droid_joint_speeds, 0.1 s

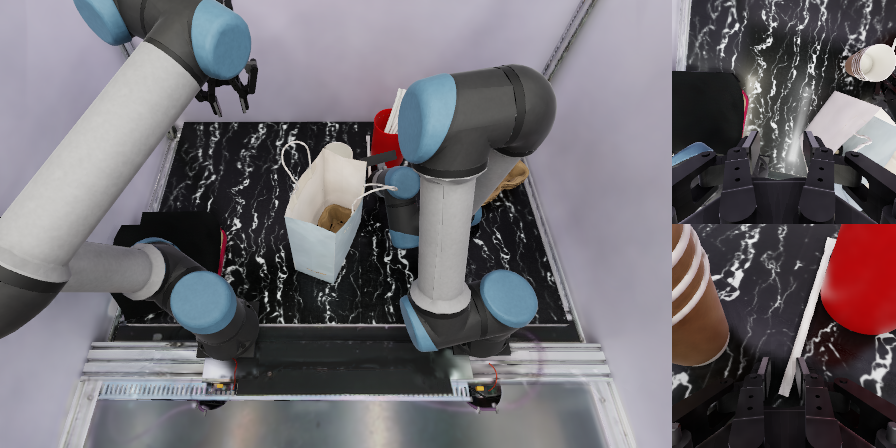R joints -168 -63 146 -210 -87 -4, 429 -65 25, 59 18 -79, 30 -95 0, 24. L joints -216 -115 96 -72 -90 -48, 317 241 430, 0 0 -100, 21 -98 0, 40. Camera -263 40 941, 52 0 -86, -1 -100 0

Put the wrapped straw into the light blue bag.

[0.00, 0.08, -0.01, -0.08, 0.01, -0.01, 0.72, 0.00, 0.00, 0.00, 0.00, 0.00, 0.00, 0.53]
